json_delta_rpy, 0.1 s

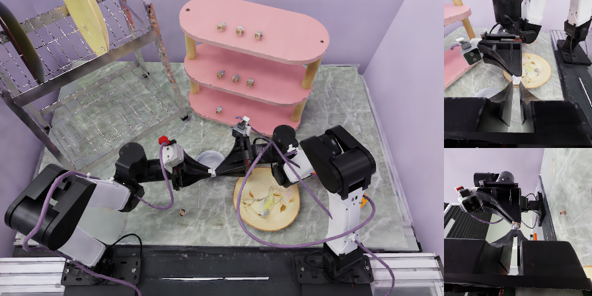R 236 -3 144, -11 99 0, -1 0 -100, 8. L 228 34 150, 12 -99 -1, -99 -12 2, 13. Camera -174 7 947, 51 -2 -86, -1 -100 1

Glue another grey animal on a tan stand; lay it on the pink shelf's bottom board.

{"right": {"position": {"x": -1.3, "y": 2.2, "z": 0.1}, "rotation": {"roll": 0.0, "pitch": 0.0, "yaw": 0.2}, "grip": 0.37}, "left": {"grip": 0.08}}
